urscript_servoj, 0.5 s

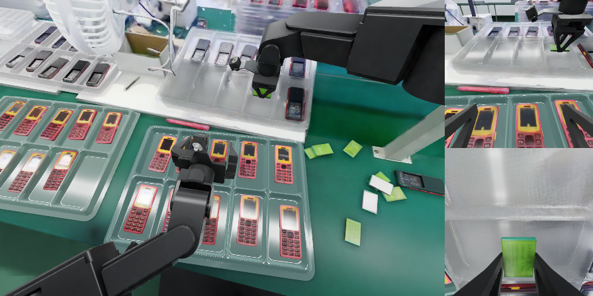R joints -75 16 97 -53 -64 31 65, 680 -103 88, 12 -5 -99, 96 -26 13, 34. L joints 4 -19 -59 112 3 52 -26, 473 55 110, 95 -15 -26, -16 -99 -1, 99. Torso joints 51. Base. Camera 217 26 529, 50 0 -86, 0 -100 0
servoj([-1.3028, 0.2716, 1.7009, -0.9164, -1.1213, 0.5369, 1.1322]) # right
rq_move(169) # right
servoj([0.0630, -0.3327, -1.0367, 1.9474, 0.0578, 0.9086, -0.4621]) # left
rq_move(2) # left
set_torso([0.051])
set_base([0.000, 0.000, 0.0000])

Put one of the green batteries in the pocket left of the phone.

servoj([-1.3011, 0.2624, 1.7012, -0.8888, -1.1020, 0.5495, 1.1015]) # right
rq_move(255) # right
rq_move(3) # left
